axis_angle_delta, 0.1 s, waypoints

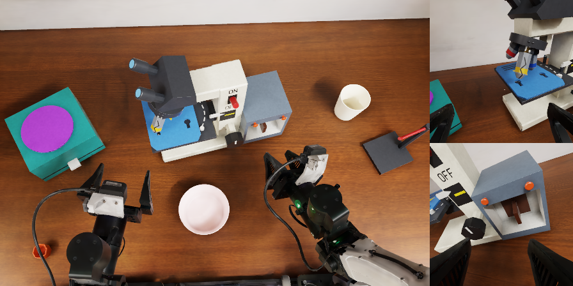R 285 -120 127, 90 34 -28, 21 -89 -41, 58. L 240 211 190, 98 -18 -8, -18 -98 -5, 92. Camera 24 44 888, 37 -3 -93, -4 -100 1

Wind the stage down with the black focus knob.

right position: 1.6 4.2 -1.5; rotation: 0.93 0.36 0.04 13.0; gripper: 5.8
